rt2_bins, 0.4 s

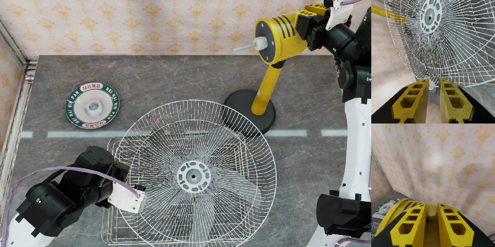R 540 -264 458, 86 49 -16, 50 -87 0, 17. L 222 141 242, 50 -35 -80, -75 29 -59, 15. Camera -27 -4 1029, 44 0 -90, 2 -100 1

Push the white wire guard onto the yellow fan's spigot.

0 128 128 128 128 128 128 255 61 94 126 143 146 100 181
